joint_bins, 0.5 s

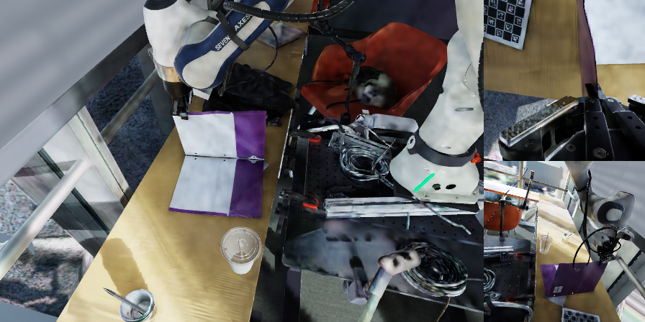R joints 11 35 -9 -100 -7 139 4, 689 16 224, 9 -14 -99, -9 98 -15, 3. Camera 356 587 753, 17 -63 -76, -97 -26 0

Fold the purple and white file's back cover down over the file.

174 167 96 170 91 85 204 0
